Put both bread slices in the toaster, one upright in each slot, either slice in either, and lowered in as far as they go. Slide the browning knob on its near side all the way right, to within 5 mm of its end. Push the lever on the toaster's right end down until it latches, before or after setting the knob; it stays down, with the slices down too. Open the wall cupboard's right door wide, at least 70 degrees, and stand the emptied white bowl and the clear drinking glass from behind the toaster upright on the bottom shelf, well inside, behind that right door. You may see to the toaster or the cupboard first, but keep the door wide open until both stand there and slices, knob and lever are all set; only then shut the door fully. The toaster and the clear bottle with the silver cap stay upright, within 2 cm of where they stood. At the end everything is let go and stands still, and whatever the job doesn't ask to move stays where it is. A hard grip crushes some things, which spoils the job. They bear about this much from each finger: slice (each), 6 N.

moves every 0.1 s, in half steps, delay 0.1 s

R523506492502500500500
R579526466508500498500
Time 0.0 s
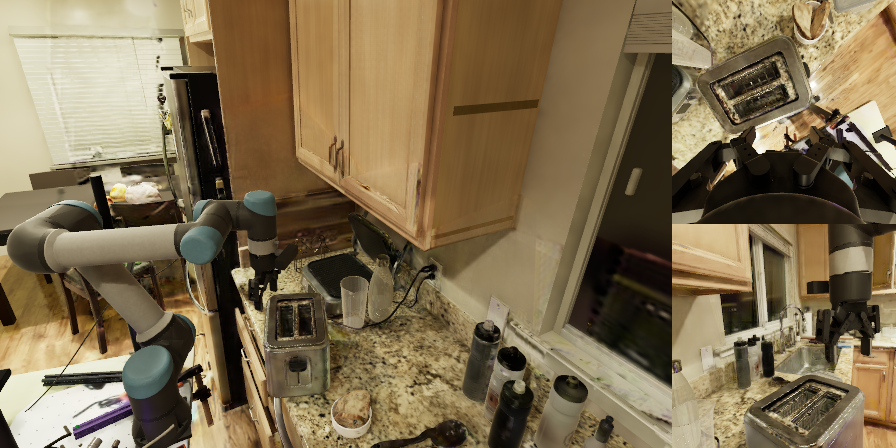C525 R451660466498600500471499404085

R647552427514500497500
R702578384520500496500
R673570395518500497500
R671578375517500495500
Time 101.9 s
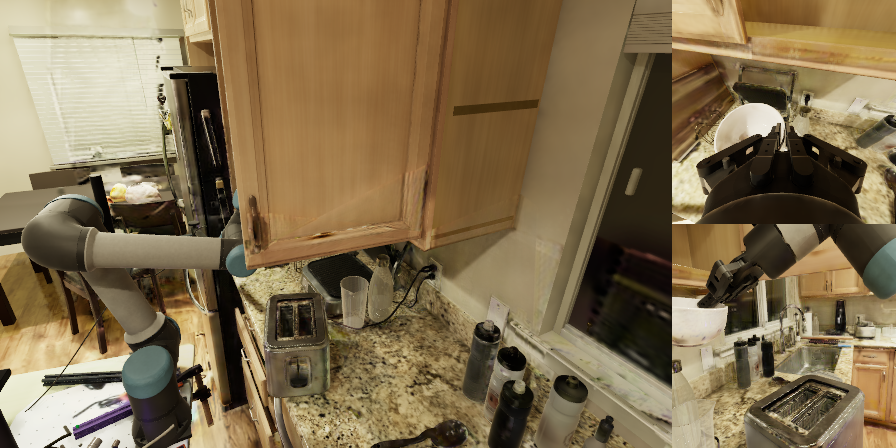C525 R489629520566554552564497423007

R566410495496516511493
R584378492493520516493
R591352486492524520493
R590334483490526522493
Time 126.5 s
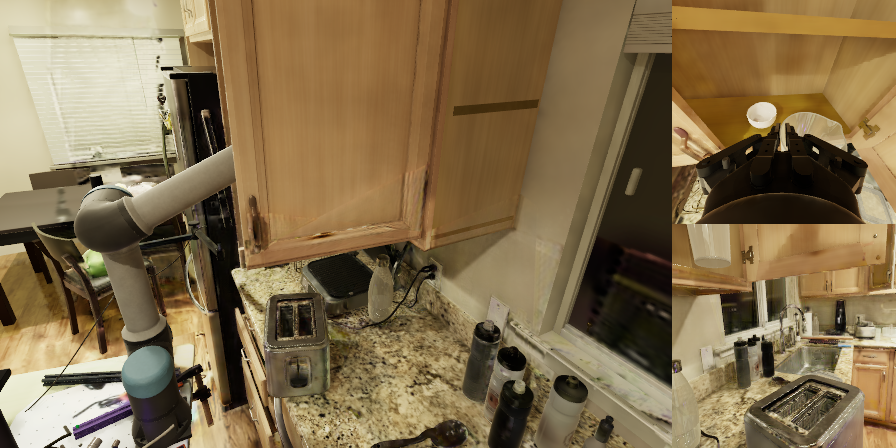C525 R510561517584549524530496405008

R493470495499492496492
R496484499
R498490498
R500494500
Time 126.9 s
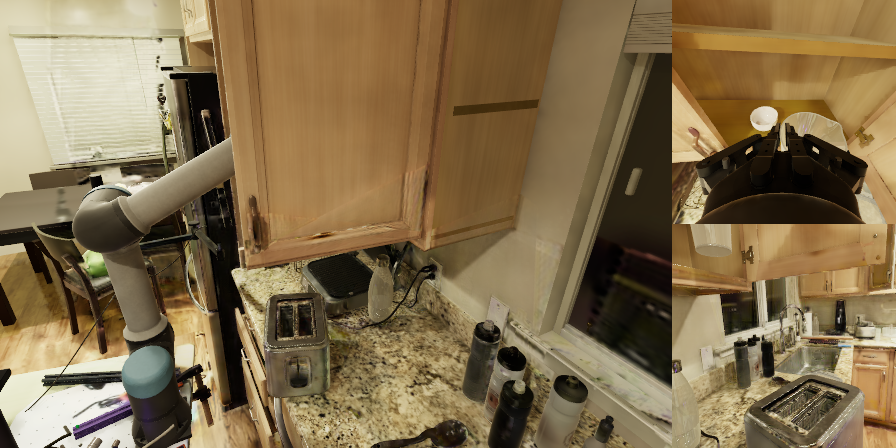C525 R509557517584547528534495406008

R500496500
hold
hold
hold
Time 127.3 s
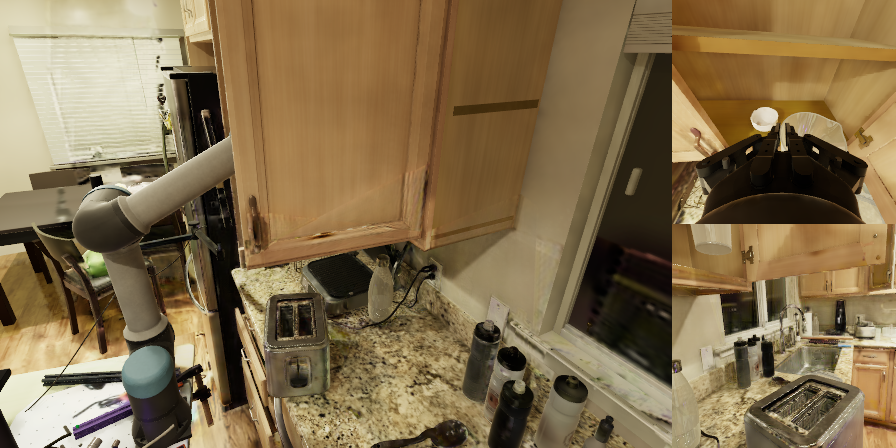C525 R508556516584547528535495406008

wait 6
R520500506
R565494522
R626490541
R686494558
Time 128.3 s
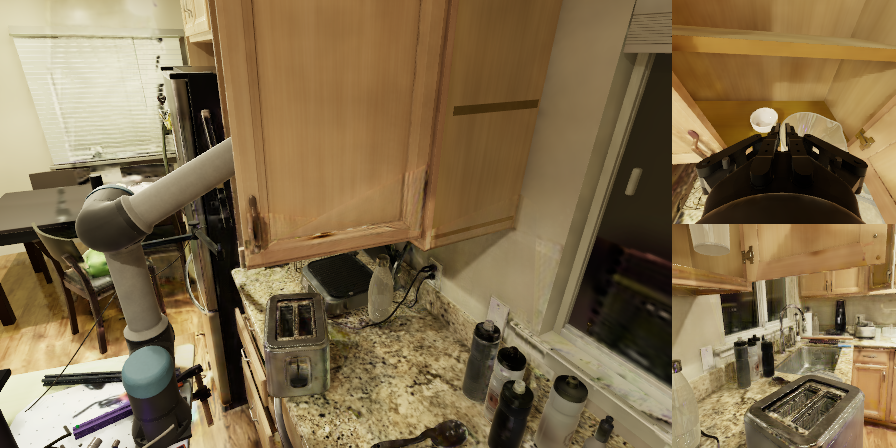C525 R511556517584547528534495406008

R725506567
R728520564
R691526553
R633524535
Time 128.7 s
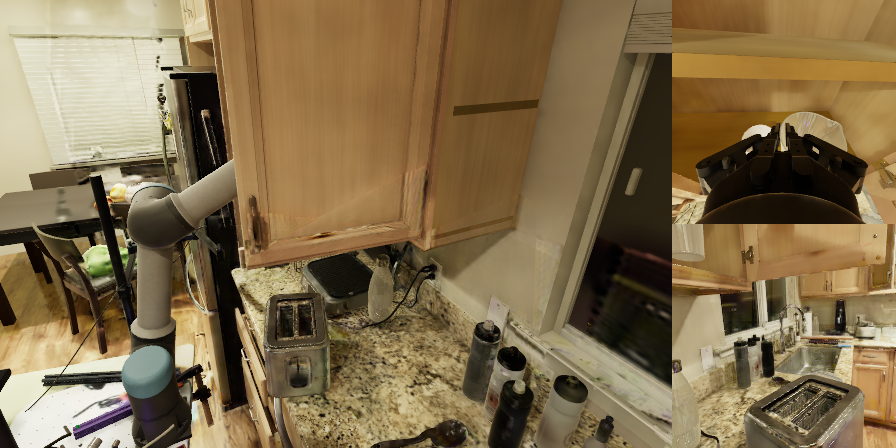C525 R535556525584547528534495406008

R581516521
R543510510
R521504504
R508502500
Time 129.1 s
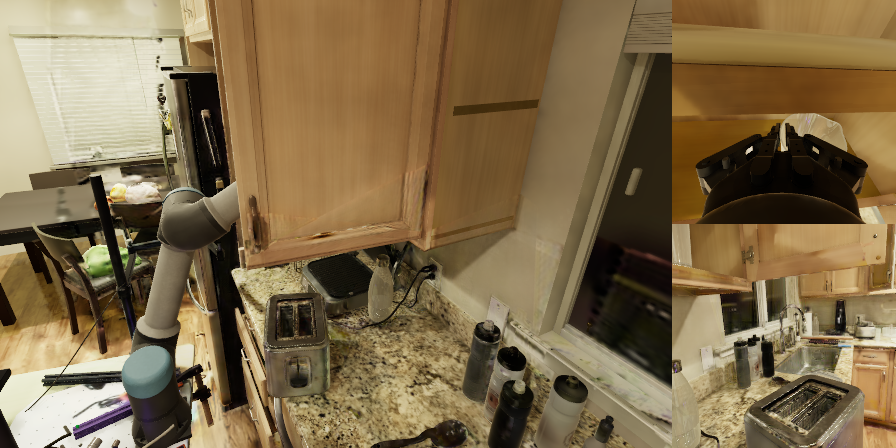C525 R548558528584547528534495406008

R504500499
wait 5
R500502500
R500506500
R500508500
R500508500
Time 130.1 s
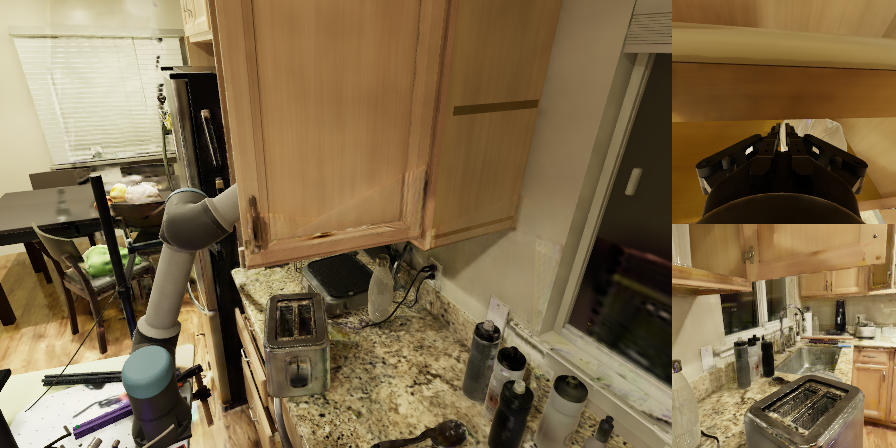C525 R549559528584547528535495406008

R500506500
R498504500
R498504500
R498502500
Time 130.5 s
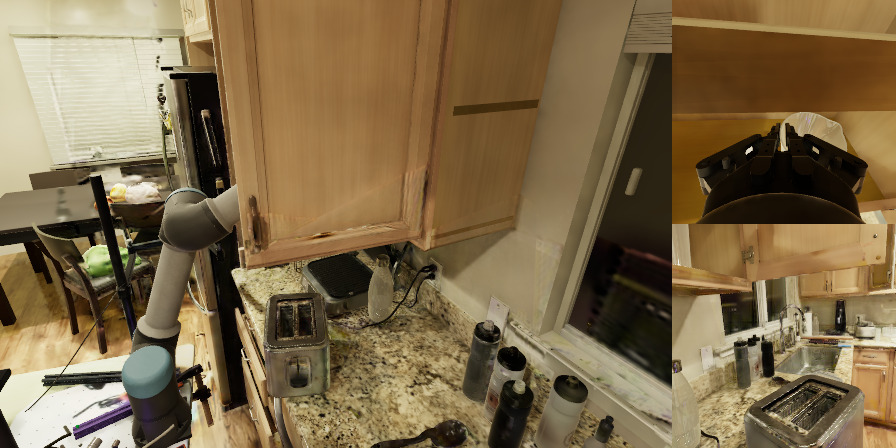C525 R549560529583547528535495406008

R498502500
R498502500
R498502500
R496502501
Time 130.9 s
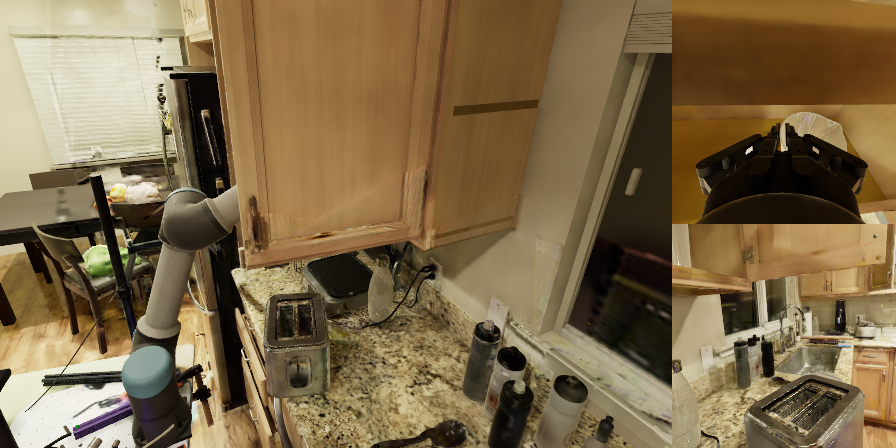C525 R550561529583548528535495406008

R496502499
R496500499
R496500499
R496498499
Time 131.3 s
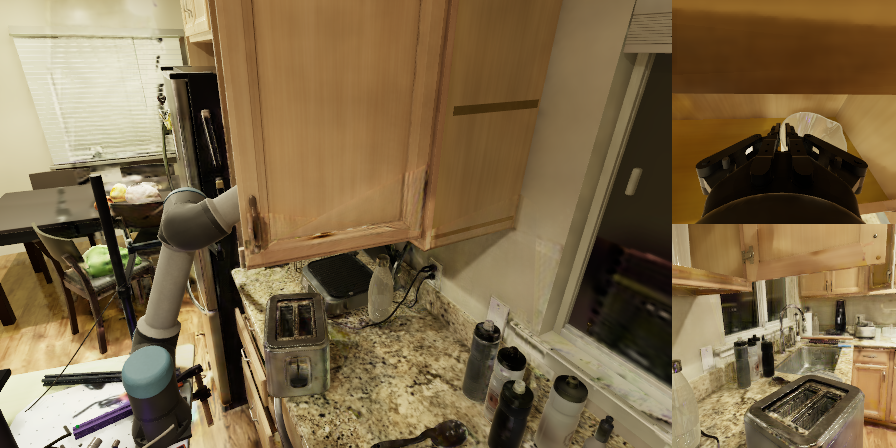C525 R550562529583547528535495406008

R496498499
hold
hold
hold
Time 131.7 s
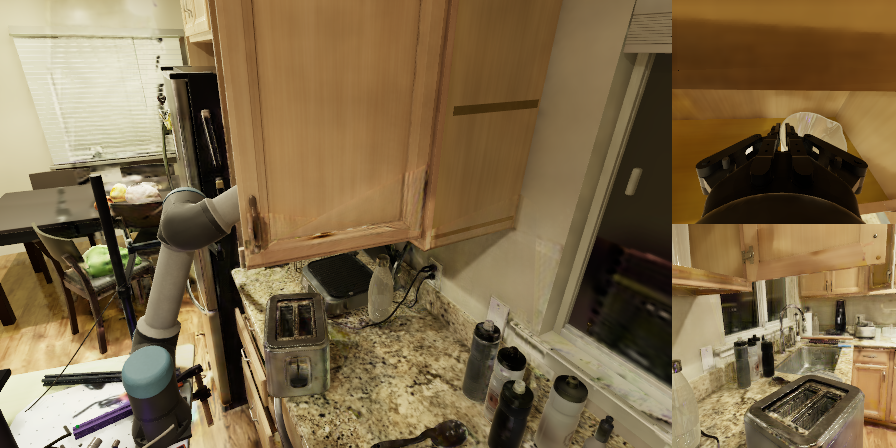C525 R550562529584547528535495406008

hold
R498498500500500500516
R500498500500500500516
R500498500500500500516
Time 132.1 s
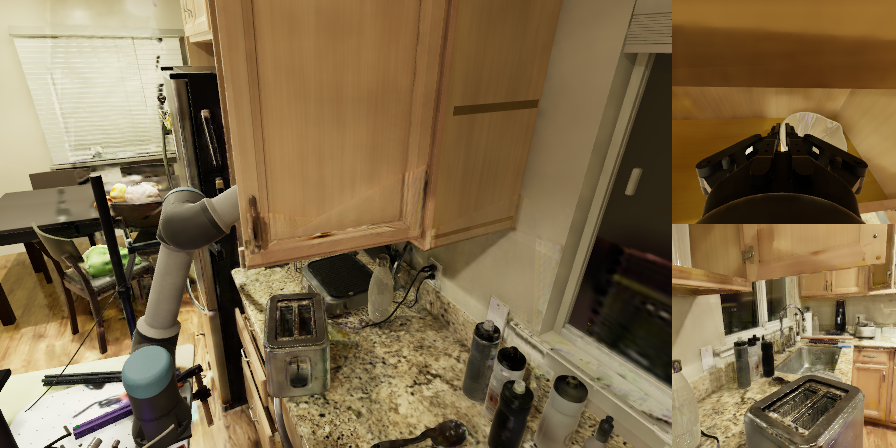C525 R549562529584547528535495406008

R500498500500500500516
R500498500500500500513
hold
hold
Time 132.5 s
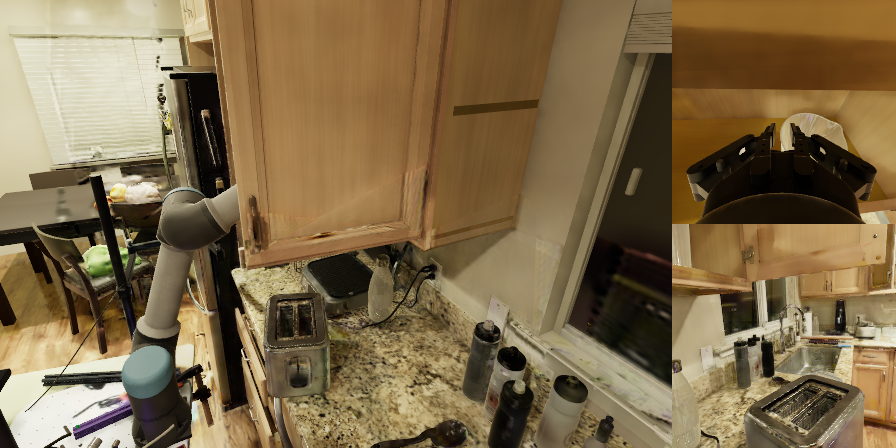C525 R549562529584547528535495406024

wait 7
R493496497
R484488493
R476480490
R469472486
R464468484
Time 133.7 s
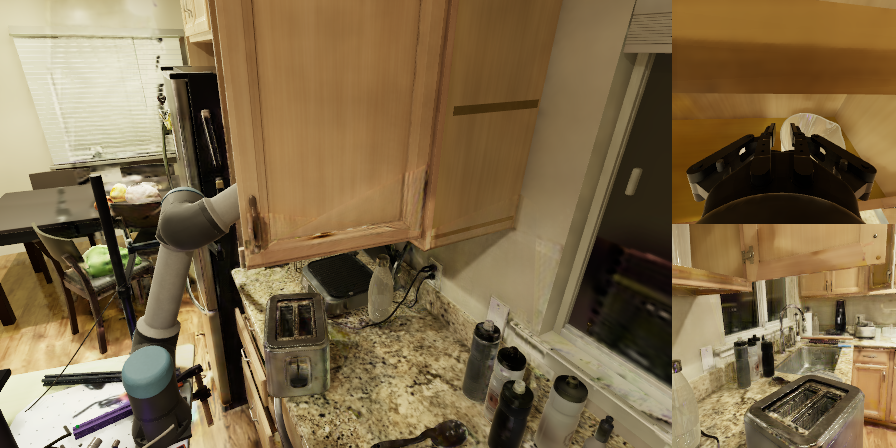C525 R548561528583547528535495406024

R462466483
R462466481
R460466481
R468472484
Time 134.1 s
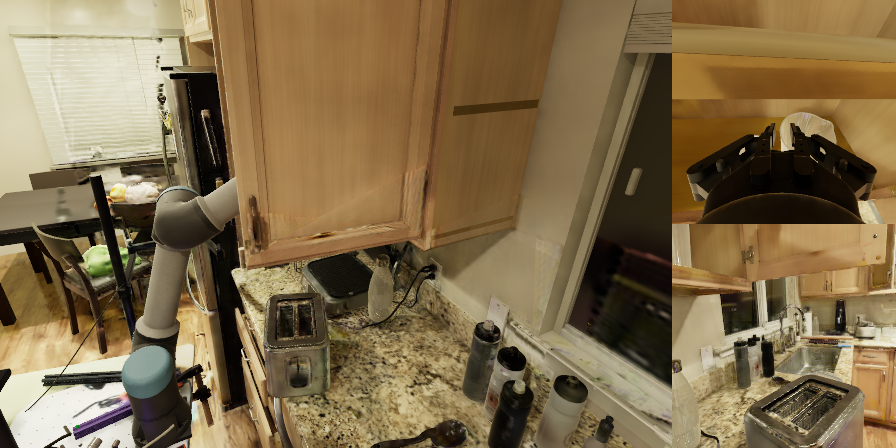C525 R544558526583547528535495406024

R475480488
R484486491
R491490494
R493494495
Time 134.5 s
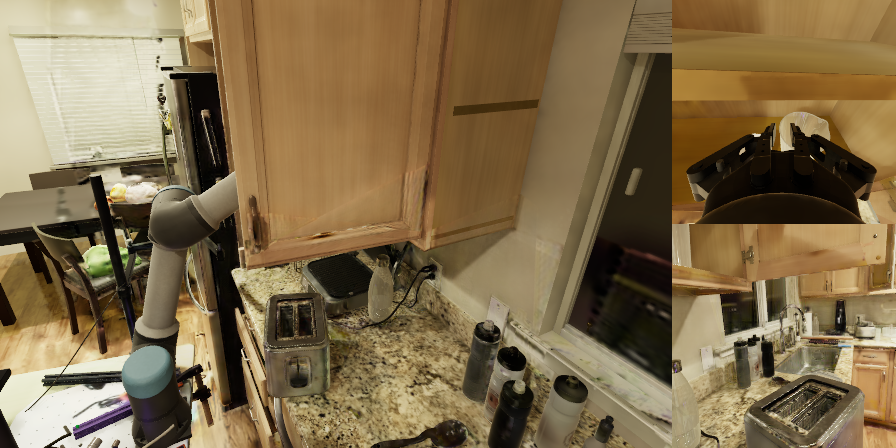C525 R542555525583547528535495406024

R495494497
R495494497
R496496499
hold
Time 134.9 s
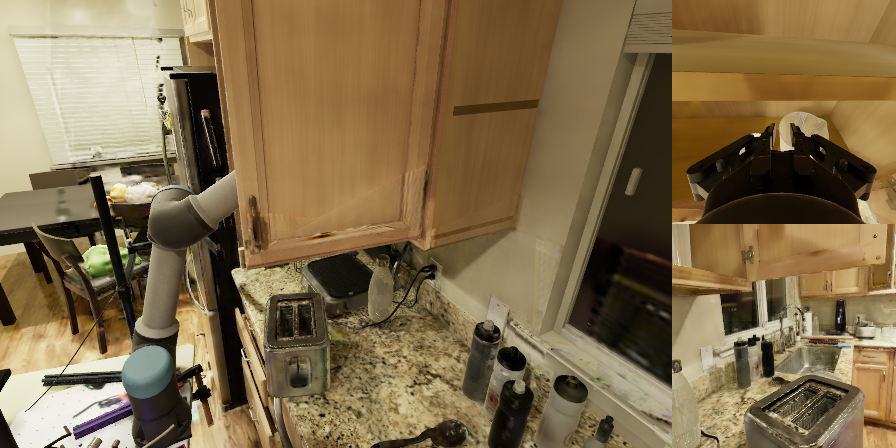C525 R541555525584547528535495406024

hold
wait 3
R496504503
R481510506500500502500
R458520512499500506500
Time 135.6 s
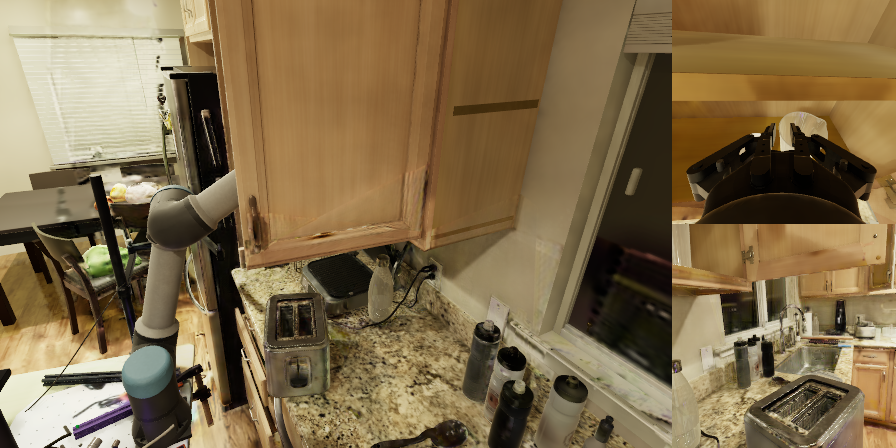C525 R541555525584547528535495406024

R426532518500498510500
R392546523499498515500
R358564525498496519500
R327582523496496523500
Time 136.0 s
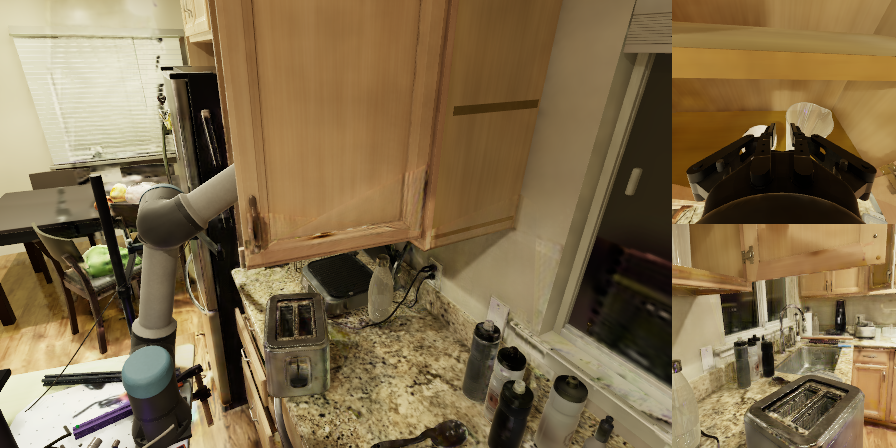C525 R533558526582550529535496407024

R298602519495494527500
R272624511494494530500
R320602504496496523500
R304620495494496523500
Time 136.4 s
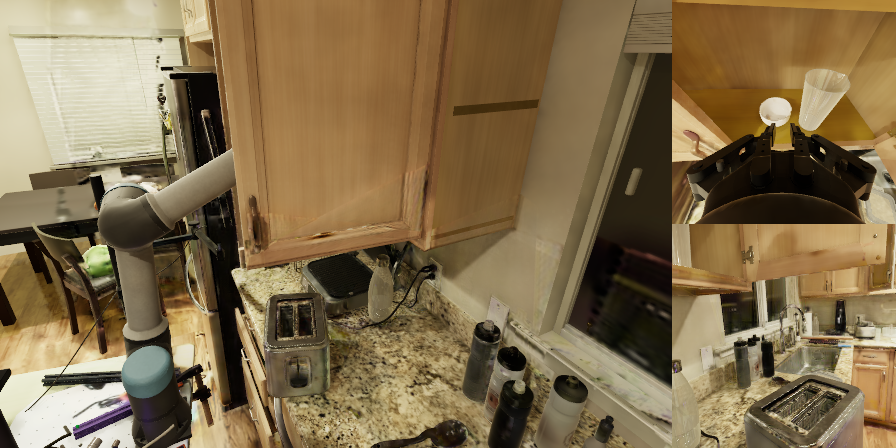C525 R510569529575559529538498407024

R291638483493496526500
R332614486494496520500
R308640474490496522500
R291662461488494525500
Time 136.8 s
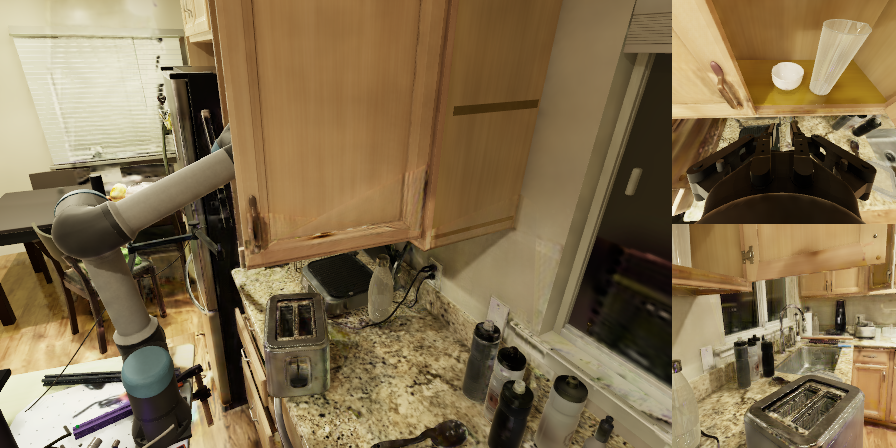C525 R487584528568567529539499408024

R332634465492496520500
R313660451490496522500
R303680438488496523500
R341648449489496518500
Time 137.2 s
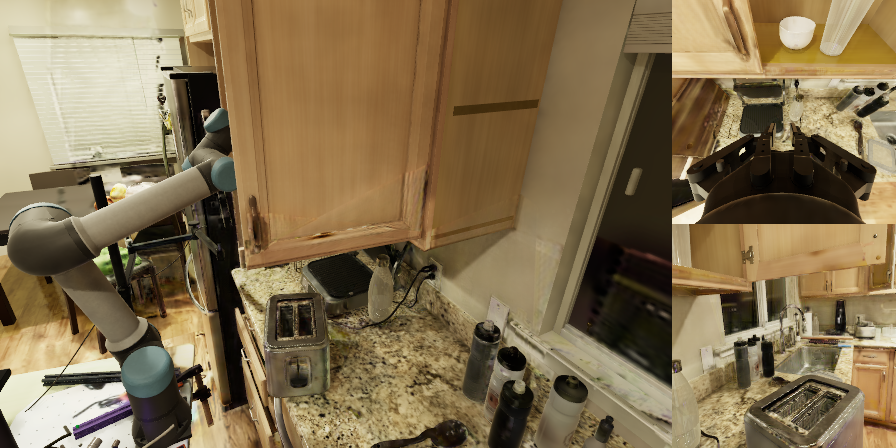C525 R465601523562574527541499409024

R329670437487496519500
R327686427485496519500
R364650441489498514500
R356666430487498515500
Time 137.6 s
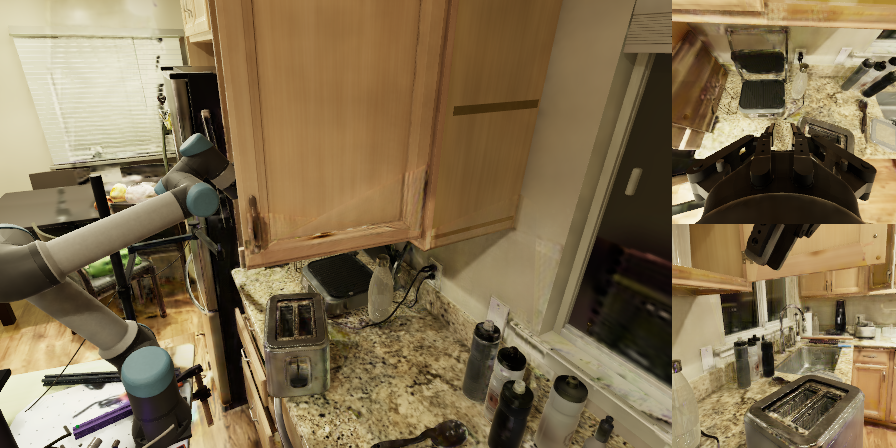C525 R444621516555580525543498410024

R359674425487496515500
R358684419485496515500
R366684418485496515500
R381668423486496513500
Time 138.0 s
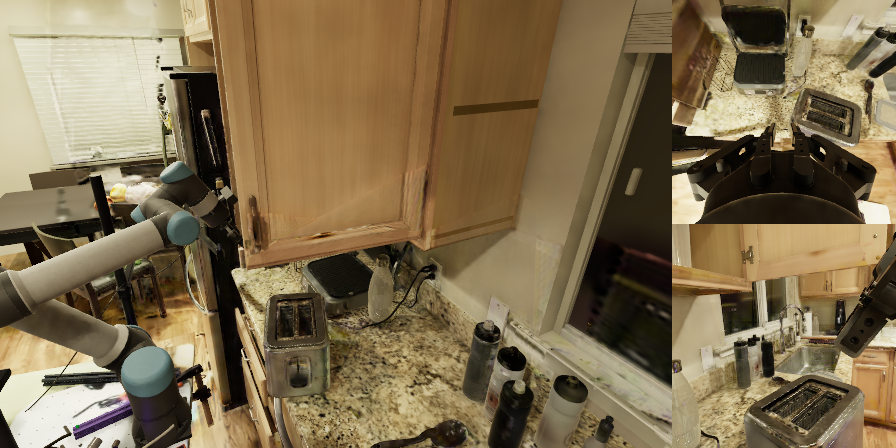C525 R427641507550584521544496411024

R404642435488498511500
R432604452491498508500
R457568470495500505500
R476540482
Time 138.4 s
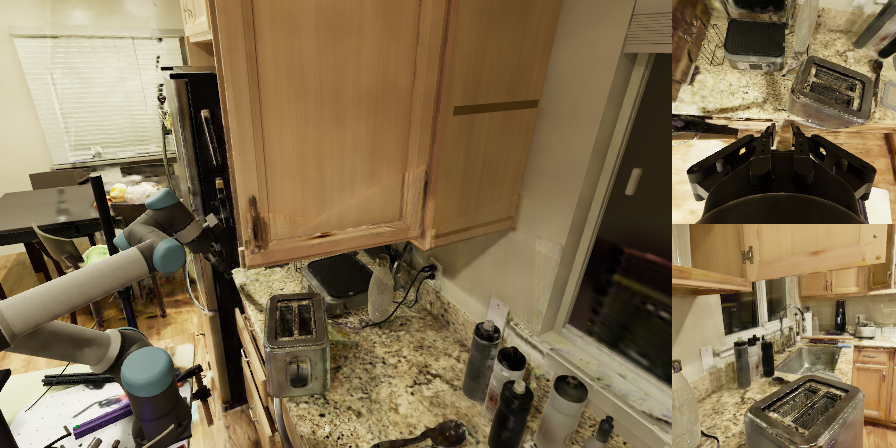C525 R415659499545588517546494411024

R488520490
R495510495
R498504498
hold
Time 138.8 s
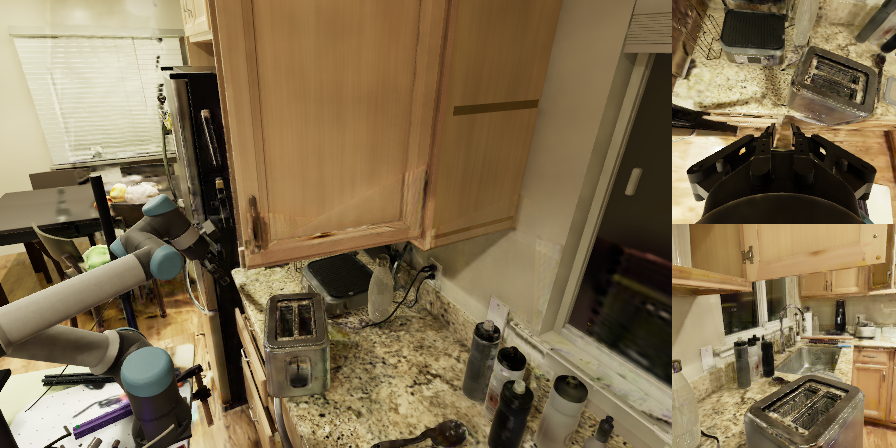C525 R413662498545588516546493411024

hold
R506510501496502501500
R527536503492508500500
R556576505483516497500
R586622504473524495500
R607666496464532493500
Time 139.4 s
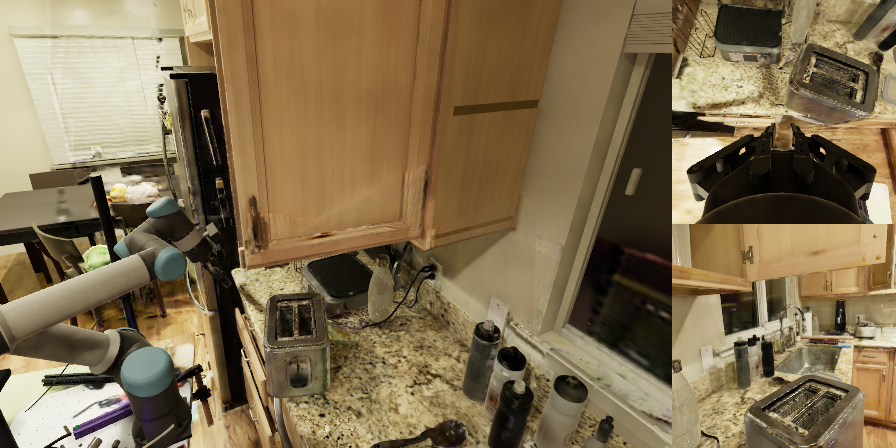C525 R415666498545588512543490410024

R614700478455536490500
R608720459451540487500
R592724437448540484500
R570714419448536482500
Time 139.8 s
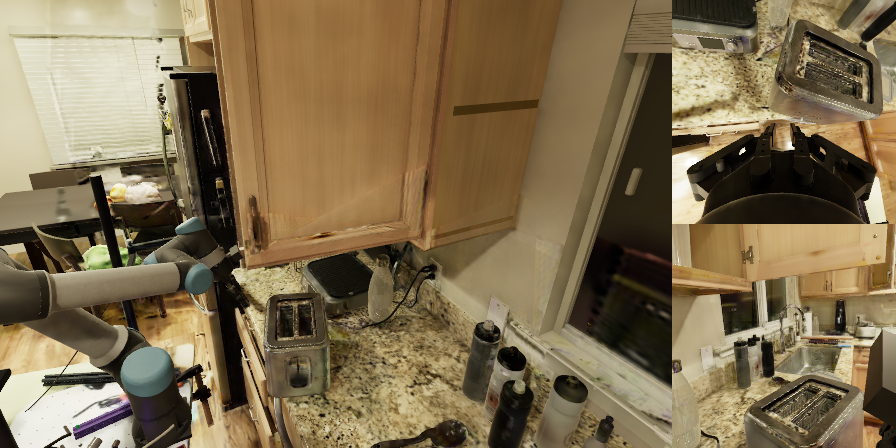C525 R429688496548587490529473408024

R550688411451532481500
R530652415458524482500
R517610430469518486500
R507568452480510490500
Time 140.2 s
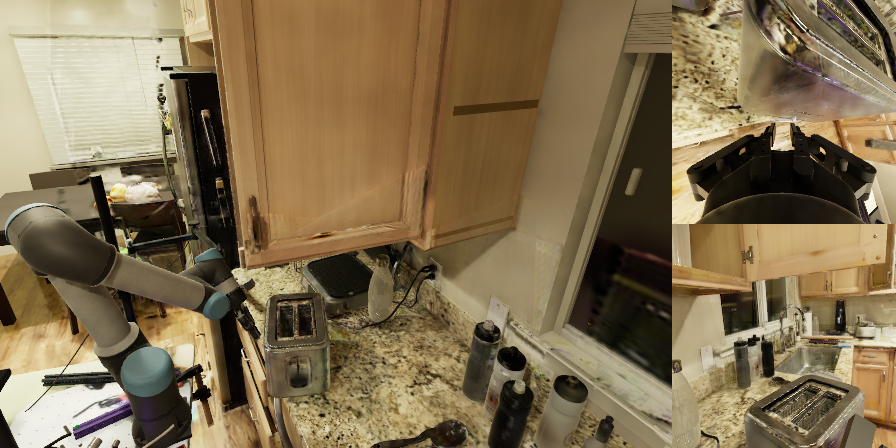C525 R436712487552579466514453413024

R503538473489506494500
R501520485495504497500
R501510494
R502504498
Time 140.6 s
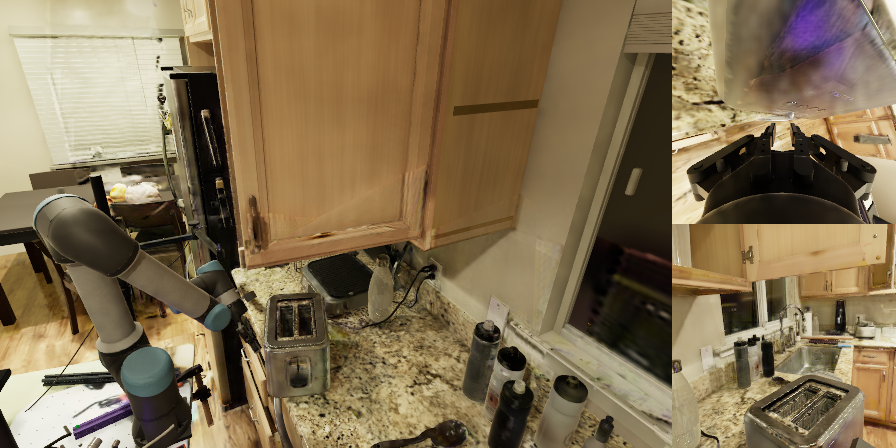C525 R436718482553575459509447415024

hold
hold
hold
hold
R502500502500500500476
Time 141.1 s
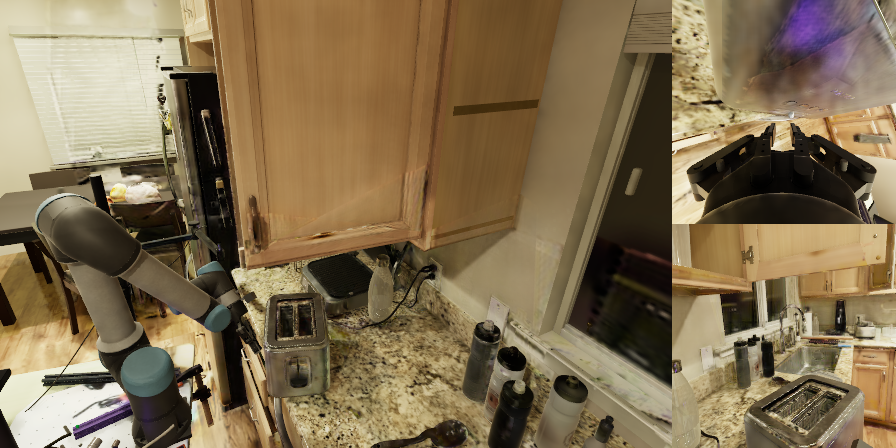C525 R436719482553574459509447415024

R500500502500500500476
R500500502500498500476
hold
R500498502500498500484
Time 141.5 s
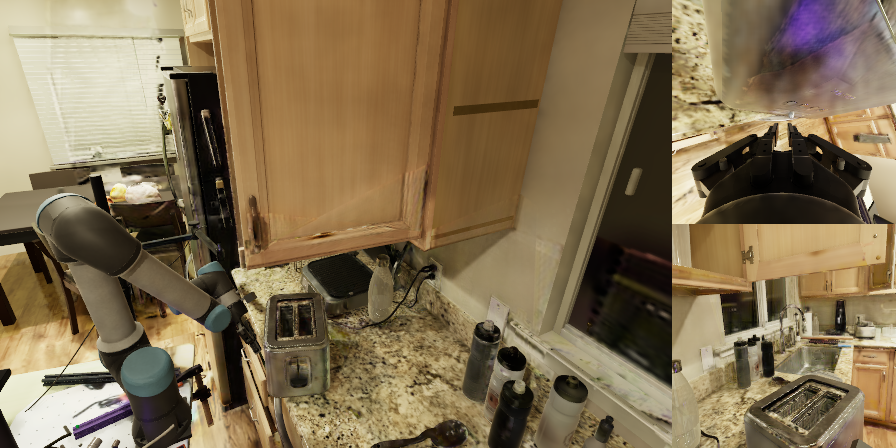C525 R437719482553574459509447416009

hold
hold
hold
hold
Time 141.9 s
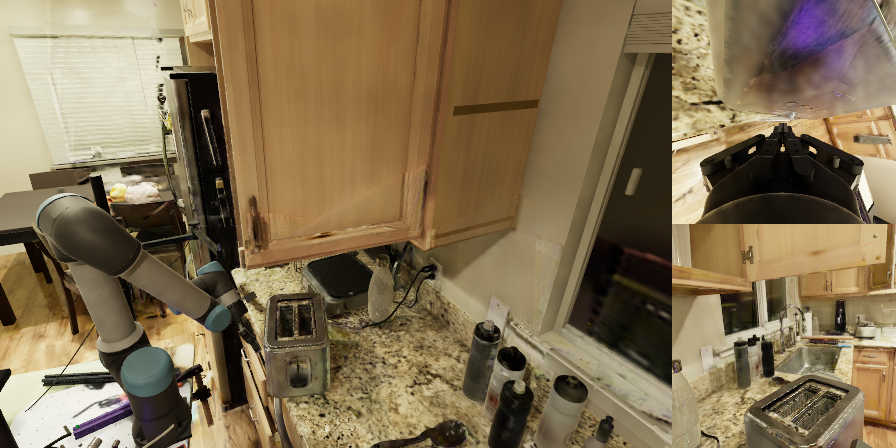C525 R437718482553574459509447416001

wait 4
R510508500
R520514500
R531520500
R533522500
R526518489
R518512478
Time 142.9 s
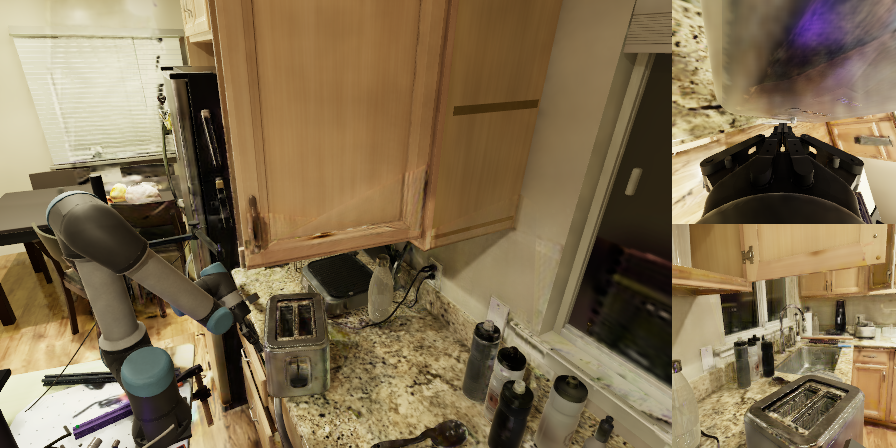C525 R440720482553574459509447416001

R512508467
R508506460
R507504462
R507502460
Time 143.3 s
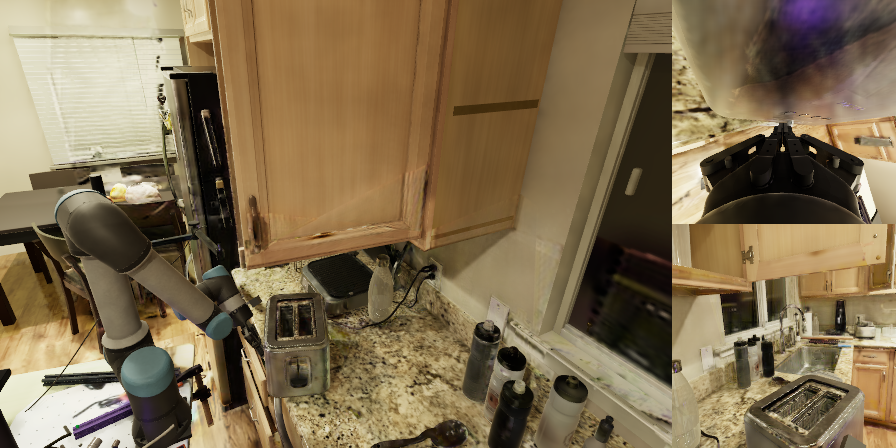C525 R441721479553574459509447416001

R505500460
R505500460
R504500467
R504500469
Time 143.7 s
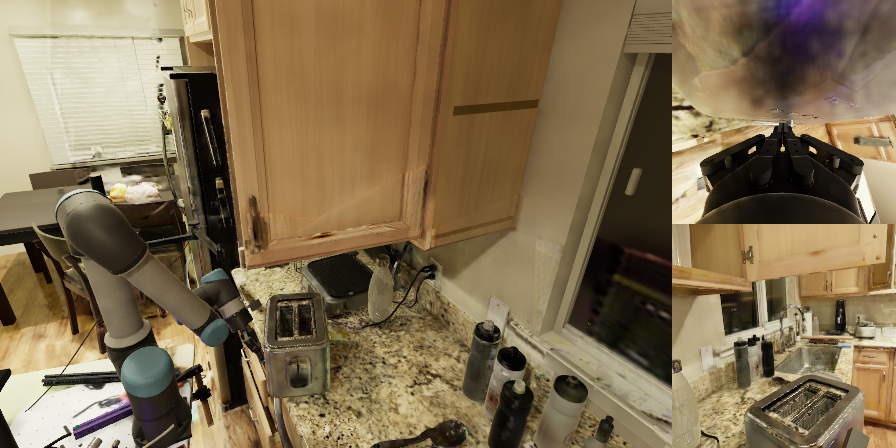C525 R442721475553574459510447416001

R505500471
R504500479
R503500485
R493492495
